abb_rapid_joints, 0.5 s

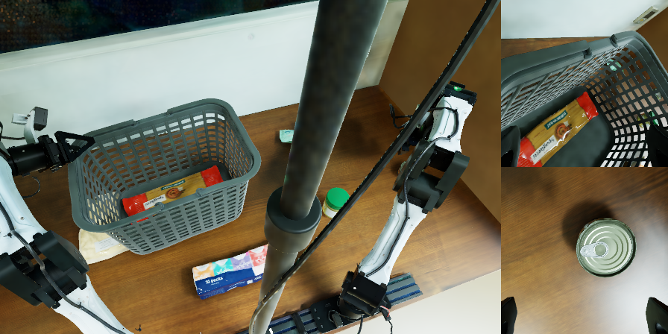R joints -48 130 127 -78 -1 -22, 319 -614 140, 13 -12 -98, -45 -89 5, 89. L joints 22 126 141 -85 64 24, 473 283 317, 48 -77 -42, -45 -62 64, 85. Camera -110 53 886, 57 -18 -80, -31 -95 0
T_ROB_R: MoveAbsJ [-48.4,130.1,127.5,-78.0,-1.1,-21.6], vmax, fine, tool0;
T_ROB_R: g_MoveTo 89.0;
T_ROB_L: MoveAbsJ [21.9,125.9,140.7,-85.0,63.6,24.2], vmax, fine, tool0;
T_ROB_L: g_MoveTo 84.8;

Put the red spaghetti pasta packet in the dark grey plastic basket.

T_ROB_R: MoveAbsJ [-42.8,117.0,114.8,-74.3,-3.6,-18.6], vmax, fine, tool0;
T_ROB_R: g_MoveTo 84.5;
T_ROB_L: MoveAbsJ [23.1,118.0,137.6,-83.3,57.0,21.3], vmax, fine, tool0;
T_ROB_L: g_MoveTo 84.6;
